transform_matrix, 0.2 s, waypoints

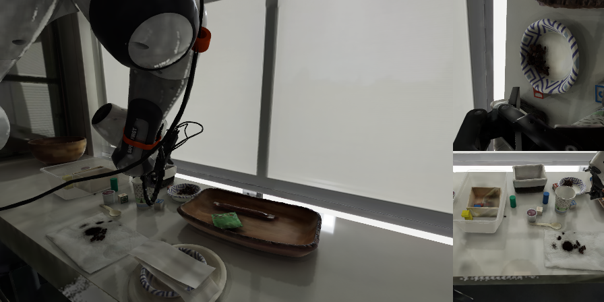R 570 131 143, 71 9 -70, -69 -10 -72, 88. Camera -7 -459 421, 84 49 -22, 50 -86 2
matrix: 0.136 -0.688 0.713 0.570 -0.991 -0.104 0.089 0.131 0.013 -0.718 -0.696 0.143; gripper: 0.088

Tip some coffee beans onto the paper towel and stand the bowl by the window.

matrix: 0.135 -0.684 0.717 0.573 -0.991 -0.105 0.087 0.132 0.016 -0.722 -0.692 0.144
